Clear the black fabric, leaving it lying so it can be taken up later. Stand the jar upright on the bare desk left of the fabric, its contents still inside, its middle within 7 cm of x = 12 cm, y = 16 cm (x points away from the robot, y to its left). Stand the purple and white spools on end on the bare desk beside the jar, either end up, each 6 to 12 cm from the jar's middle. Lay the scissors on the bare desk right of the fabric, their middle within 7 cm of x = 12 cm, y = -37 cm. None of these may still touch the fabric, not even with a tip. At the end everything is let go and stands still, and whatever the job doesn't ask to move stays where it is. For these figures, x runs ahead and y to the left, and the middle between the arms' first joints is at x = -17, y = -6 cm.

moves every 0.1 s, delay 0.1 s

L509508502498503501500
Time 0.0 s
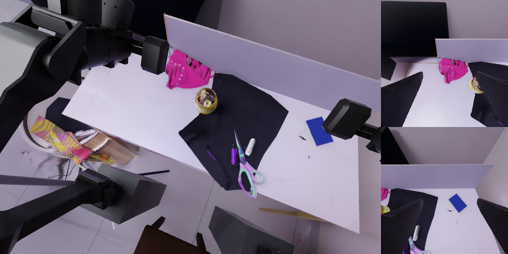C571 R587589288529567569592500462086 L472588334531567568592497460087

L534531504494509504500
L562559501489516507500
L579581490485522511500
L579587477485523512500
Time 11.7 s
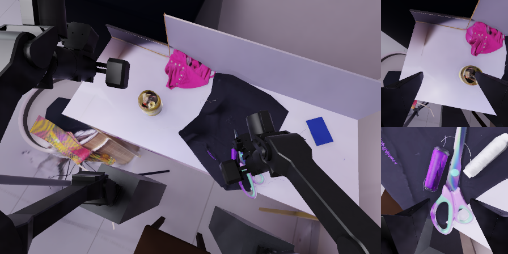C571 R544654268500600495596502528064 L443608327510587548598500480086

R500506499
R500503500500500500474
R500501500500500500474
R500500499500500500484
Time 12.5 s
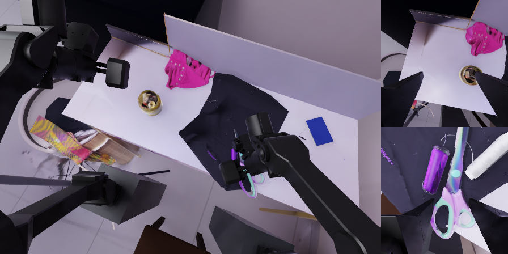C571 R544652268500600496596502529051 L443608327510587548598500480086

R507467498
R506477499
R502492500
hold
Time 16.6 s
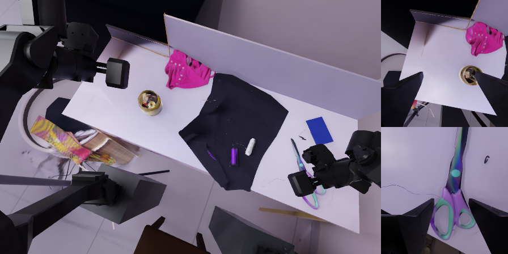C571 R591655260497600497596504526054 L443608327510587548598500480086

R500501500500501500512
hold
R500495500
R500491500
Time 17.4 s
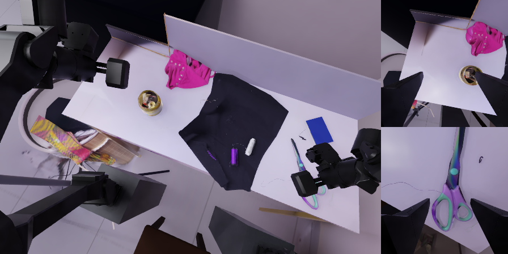C571 R591648261497600494597504524041 L443608327510587548598500480086

R491481503489510499486
R486482504485513499507
R480481507484514498500
R477480506484514498500
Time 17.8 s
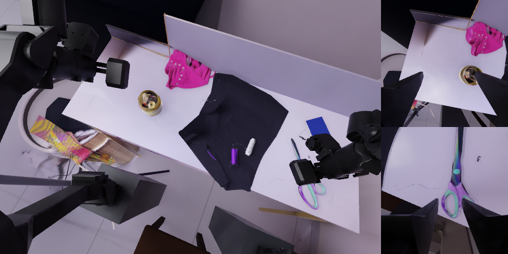C571 R586641262497597477600505508037 L443608327510587548598500480086

R485488504491509498500
R495496502497503499500
hold
hold
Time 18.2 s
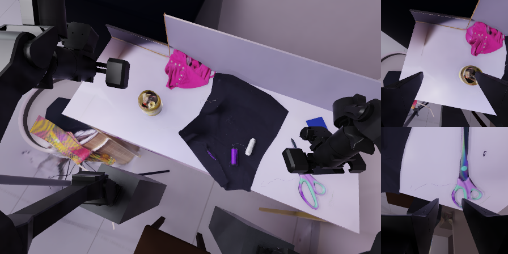C571 R582638263497595469600503500037 L443608327510587548598500480086

hold
hold
R496501503
R484502513500501500500
R468505524
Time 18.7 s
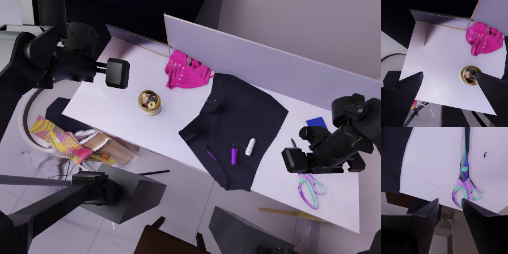C571 R580639265497595469600503501037 L443608327510587548598500480086

R451508531499503501500
R438509532498503501500
R430510528497503500500
R428510520497503500500
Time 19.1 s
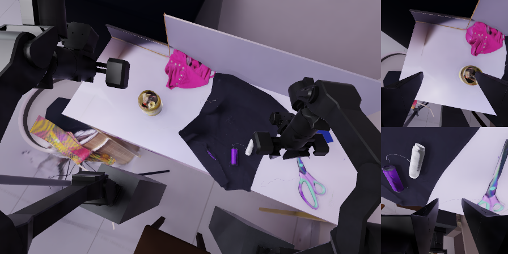C571 R554643278497594466600502497037 L443608327510587548598500480086

R434510512497503499500
R446508505497502499500
R466506501
R487502500
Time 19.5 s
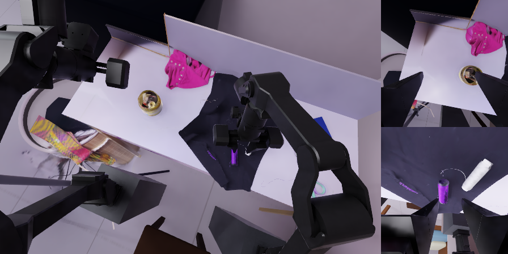C571 R535646280498593462600500495037 L443608327510587548598500480086

R498500501
hold
hold
hold
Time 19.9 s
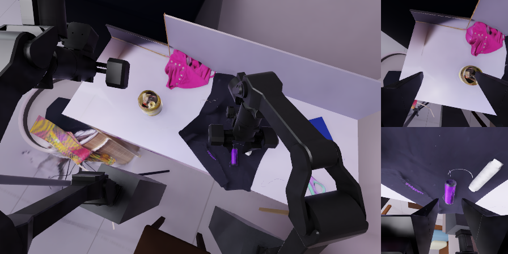C571 R535646280497593463600501495037 L443608327510587548598500480086

hold
R500508500499501500500
R500522502499502500500
R500526503500503500500
R499514502
R500503500
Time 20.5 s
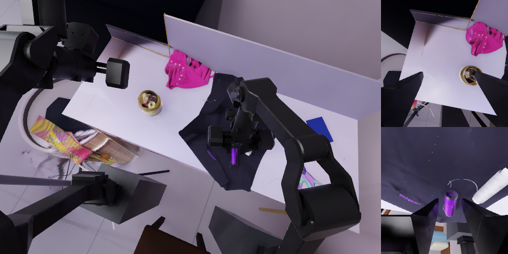C571 R535653281497593462600500492037 L443608327510587548598500480086

hold
hold
hold
hold
R500500500500500500470
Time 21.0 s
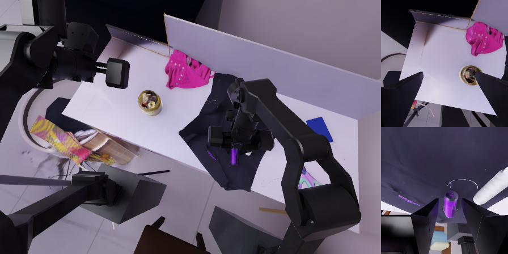C571 R535653281497592462600500492037 L443608327510587548598500480086

R499500501500499500470
R500500500500500500484
R500499500500500500494
R500500499499500500494
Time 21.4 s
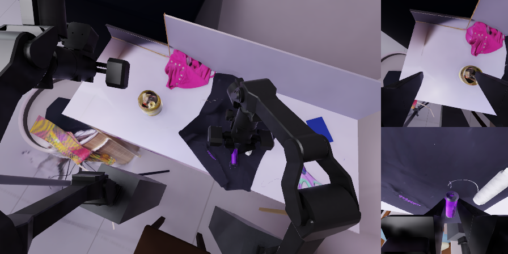C571 R535653281497592462600500492014 L443608327510587548598500480086

R500500500500500500494
R498495501505498501490
R497490501508497502490
R494488503514495503490
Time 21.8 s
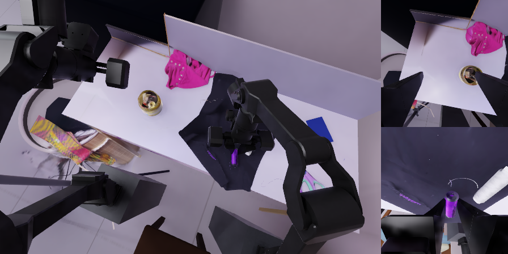C571 R535651281496594467600502494014 L443608327510587548598500480086

R492489504518494504490
R489491504520494505490
R488490505520494505490
R487490506520494505490
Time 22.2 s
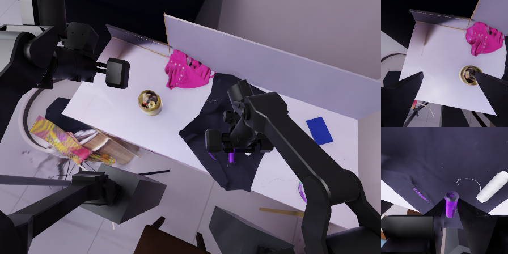C571 R531648282492599491600509503014 L443608327510587548598500480086

R486490505519494505490
R486490505519493504490
R487490505520493504490
R488490505520494505490
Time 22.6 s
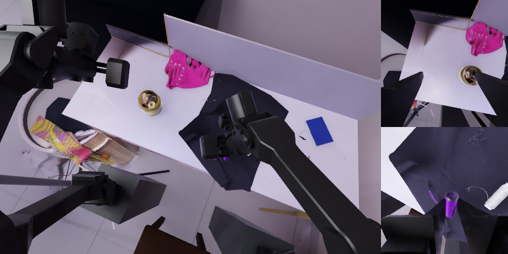C571 R525644284483596520598513517014 L443608327510587548598500480086

R487490505519494505490
R487489505519494505490
R486489505520493505490
R487489505520494504490
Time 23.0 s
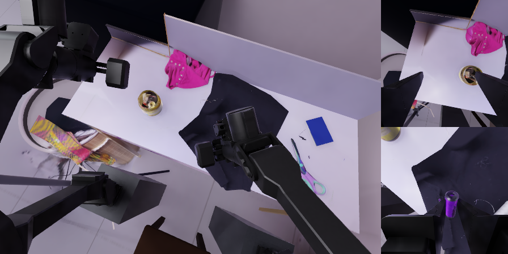C571 R521641286475588541595514527014 L443608327510587548598500480086

R486489504519494504490
R487489504519494505490
R487489504520493505490
R487488505520493504490
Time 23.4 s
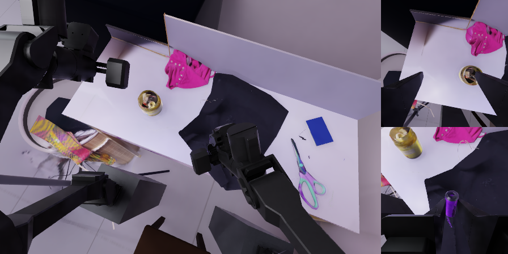C571 R514636288464570562591510541014 L443608327510587548598500480086

R486488505520494505490
R492493502512497503490
R497497500504499501490
hold
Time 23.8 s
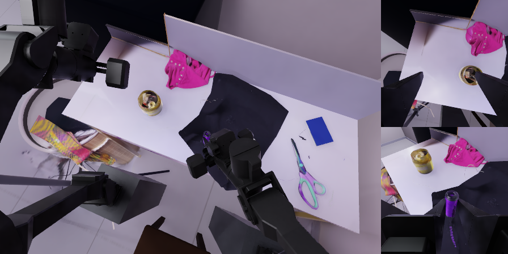C571 R511634289459559569588508546014 L443608327510587548598500480086

hold
hold
R496500504
R486501510503499500490
R470501518506497500490
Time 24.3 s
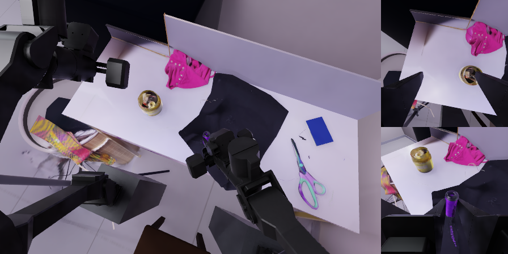C571 R508635292458558570588506548014 L443608327510587548598500480086

R457504522509497500490
R447508522510497501490
R442513517510497502490
R442515511510497503490
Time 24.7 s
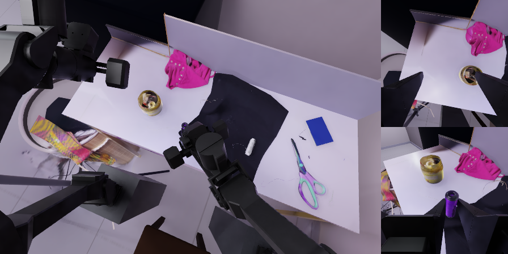C571 R486639300454547575585500552014 L443608327510587548598500480086

R446516504508497504490
R459515501506498503490
R475510500504499502490
R490504499
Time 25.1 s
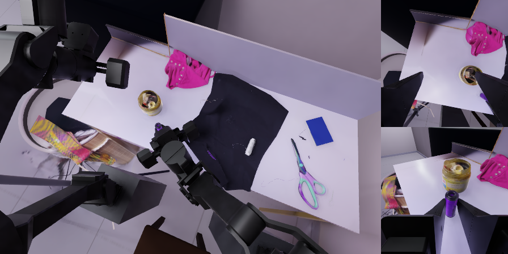C571 R472645300450540577584499555014 L443608327510587548598500480086

R498500500
hold
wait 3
R500502500
R500504500
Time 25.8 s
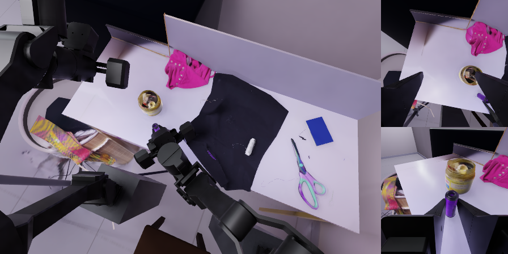C571 R472645300450539577584499555014 L443608327510587548598500480086

R500503500
R500504500
R500504500
R500504499
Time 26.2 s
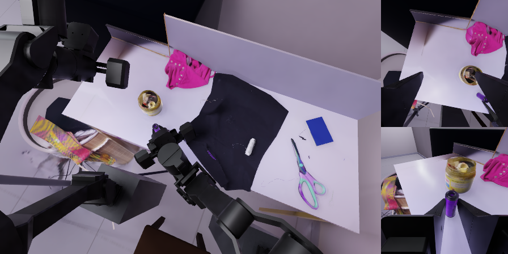C571 R472646300450539577584499555014 L443608327510587548598500480086

R500504499
R501504500
R500503500
R500504499
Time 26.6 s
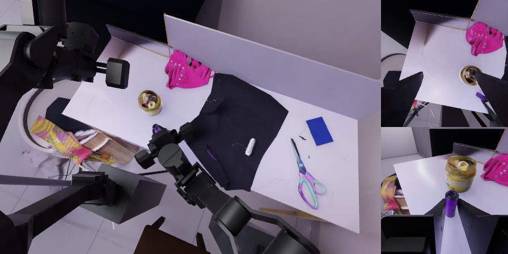C571 R472647300450538578584499555014 L443608327510587548598500480086

R500506499
R500500500
R500500500500500500490
hold
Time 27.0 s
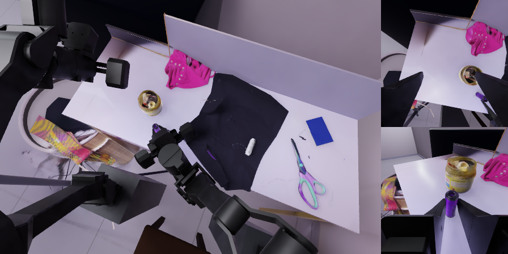C571 R472647300450538578584499555014 L443608327510587548598500480086

R500502500
R501502499
hold
R500502500499500499526
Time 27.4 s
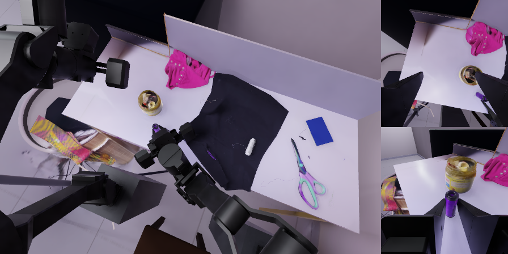C571 R472647300450538578584499555017 L443608327510587548598500480086

R500501500499500499526
R500501499499500499521
hold
R503493495
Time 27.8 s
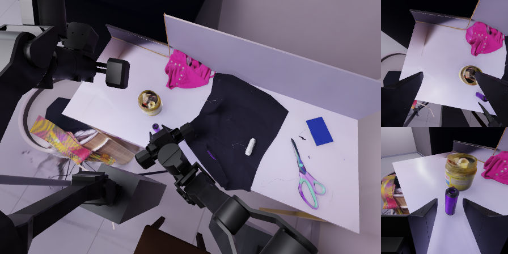C571 R472647300450540577584499555040 L443608327510587548598500480086

R506487490
R509481485
R511479482
R508482489496502500500
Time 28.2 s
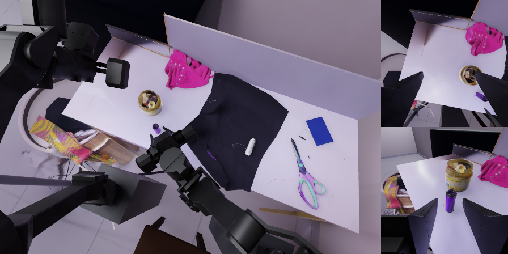C571 R475640294450540577584499555040 L443608327510587548598500480086

R504486497492504500500
R502489500486507500500
R503491500483509499500
R504492500481510499500
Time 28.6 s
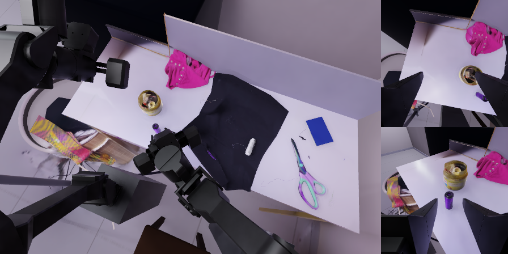C571 R476636294457553574588506546040 L443608327510587548598500480086

R505491499481510499500
R505491499481510499500
R505491499481510499500
R505492499481510500500
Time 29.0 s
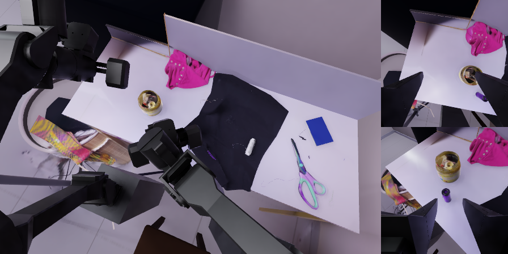C571 R478632293470573561595515528040 L443608327510587548598500480086

R505492498481509500500
R504492498481509499500
R505491498481509499500
R503495499489506499500
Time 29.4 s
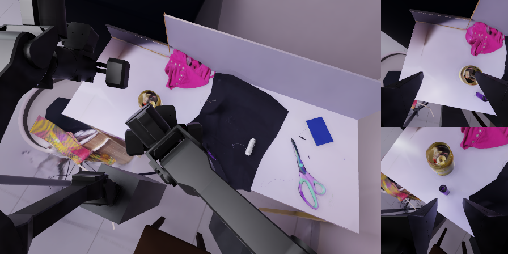C571 R480629293478587545598519510040 L443608327510587548598500480086

R502498500496502500500
hold
hold
hold
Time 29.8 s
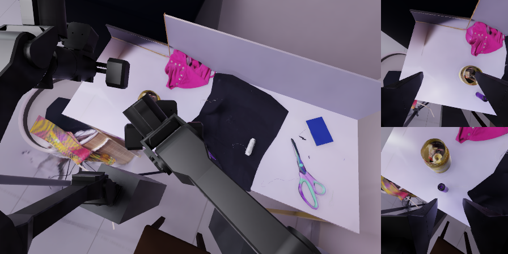C571 R480629293478588543598520509040 L443608327510587548598500480086

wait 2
R506502502499501499500
R523510508494504496500
R547521515487508492500
R568529516480511491500
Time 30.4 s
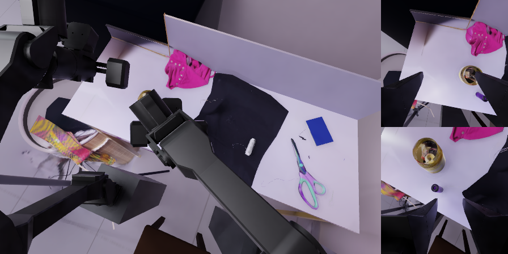C571 R489633296485592537599515502040 L443608327510587548598500480086

R583532511474514492500
R590531502470516494500
R591526492469517498500
R585519483469518502500
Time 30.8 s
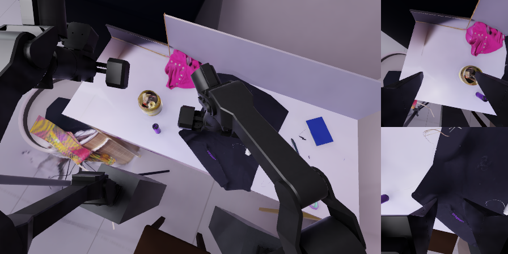C571 R527644296496600495596502474040 L443608327510587548598500480086

R573512478472518505500
R558506477476516507500
R542502481482513507500
R524500487489508505500
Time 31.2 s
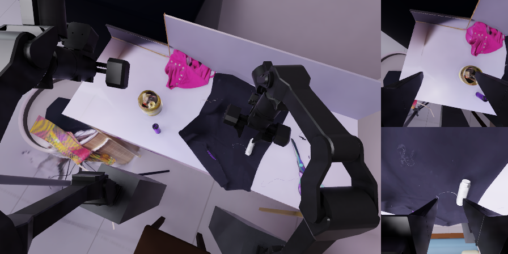C571 R549646289484593468589499454040 L443608327510587548598500480086

R509500495496503502500
hold
hold
hold
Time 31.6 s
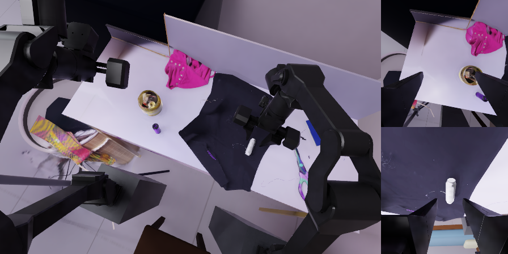C571 R550646288483592466588499453040 L443608327510587548598500480086

hold
R500508500
R501522500
R501527499
R501516500
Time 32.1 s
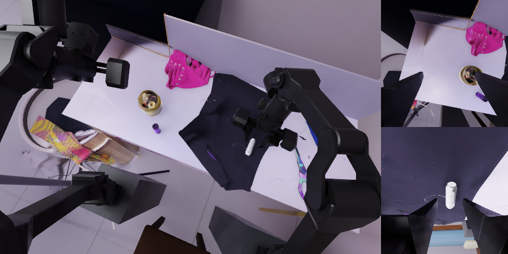C571 R550653288482593466588499453040 L443608327510587548598500480086

R501503500
hold
hold
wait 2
R500500500500500500467
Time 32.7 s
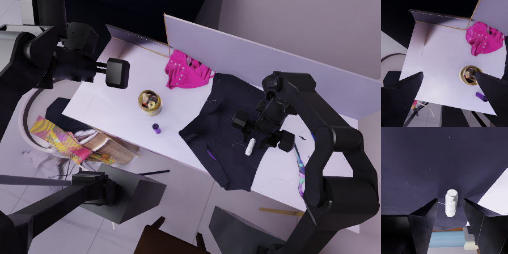C571 R550654288482592466588499453040 L443608327510587548598500480086

R500500499500500500467
R500500500500500500482
R500500500500500500494
R500500500500500500494
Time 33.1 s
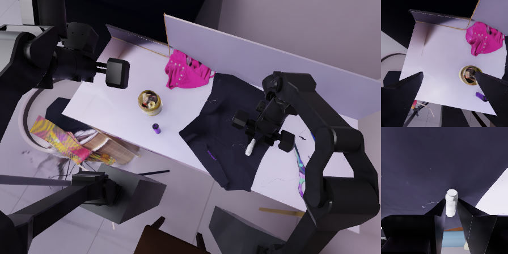C571 R550654288482592466588499453014 L443608327510587548598500480086

R500500500500500500494
R499495501504498500490
R498491501508496500490
R495490503514493500490
R493491504518491500490
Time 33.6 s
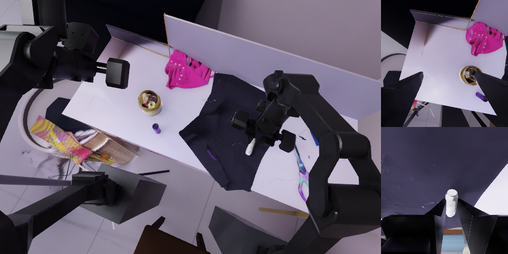C571 R548650288484596478591506459014 L443608327510587548598500480086

R490492505519491500490
R490491506519491500490
R489491506519491500490
R489491506519490500490
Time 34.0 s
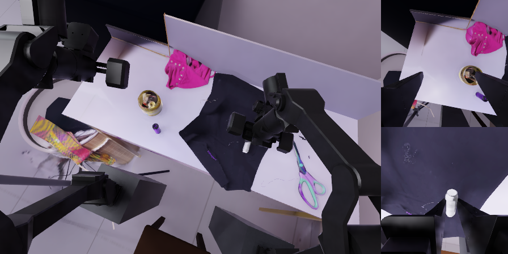C571 R545648290485599499595514472014 L443608327510587548598500480086

R488491506519490500490
R488490506519490501490
R488491506519491501490
R489491506519491500490
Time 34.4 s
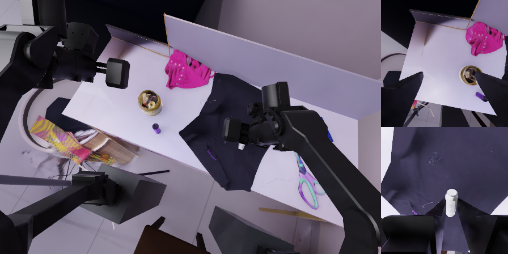C571 R540644292482595526597521492014 L443608327510587548598500480086

R488490506519491500490
R488490506519491500490
R488490506519491501490
R488490505519490501490
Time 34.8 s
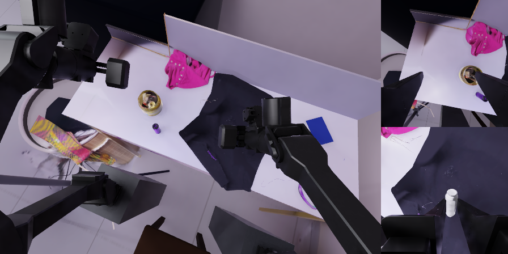C571 R535641295476585547597522510014 L443608327510587548598500480086

R488490505519490500490
R488490505519491500490
R487490506519491501490
R488489506519491501490
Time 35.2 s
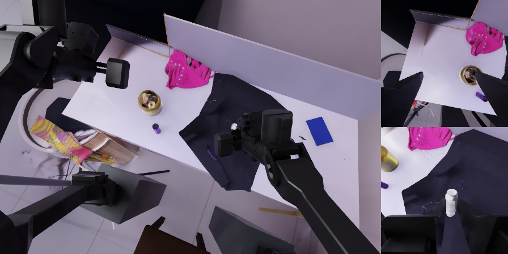C571 R531638297469572562595518526014 L443608327510587548598500480086

R488489506519491500490
R488489505519491500490
R492493503511494500490
R497498501504498500490
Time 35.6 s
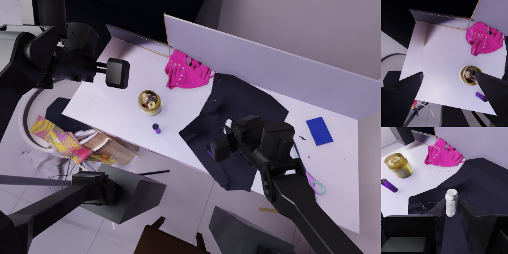C571 R527635299461556573591511540014 L443608327510587548598500480086

hold
hold
hold
hold
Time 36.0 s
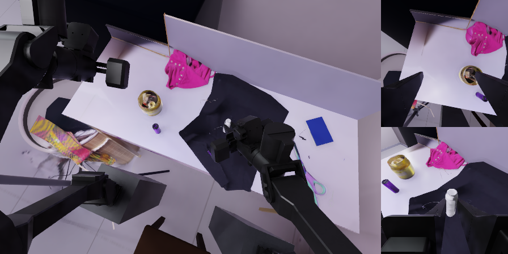C571 R527635299461556573591511540014 L443608327510587548598500480086

hold
R496501503
R484502513503498499490
R467504525507496499490
R450507531509495499490
R439512530510495499490
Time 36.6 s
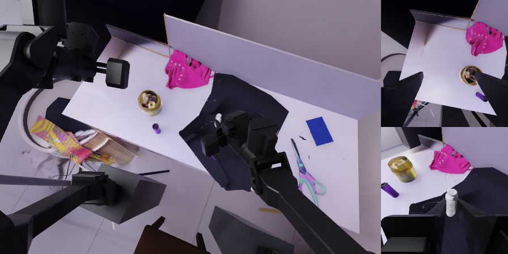C571 R512638309458550575589505546014 L443608327510587548598500480086

R434516525511495500490
R436518516510496502490
R447515507508497502490
R467511503505498502490
